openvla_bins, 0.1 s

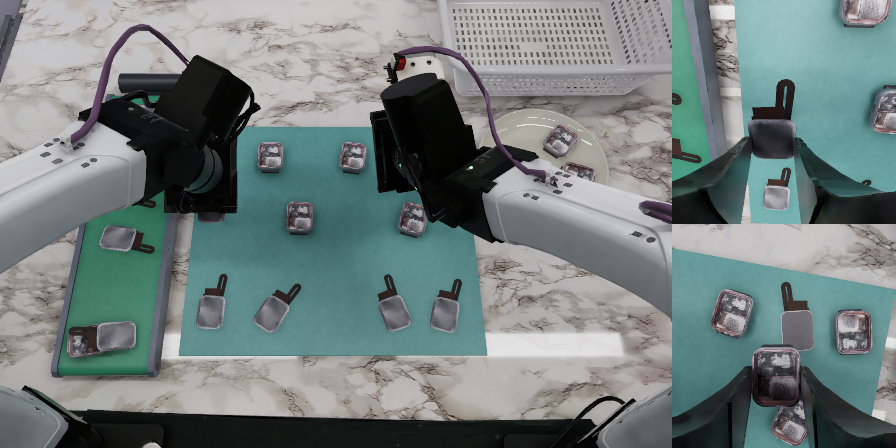R 84 -88 721, -16 -40 90, 98 -18 9, 38. L -165 -32 699, -6 -2 100, 100 0 6, 34. Camera 704, 1 -40 -92

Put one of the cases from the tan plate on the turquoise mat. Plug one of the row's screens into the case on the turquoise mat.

117 132 128 128 132 133 80 128 129 128 128 128 128 67
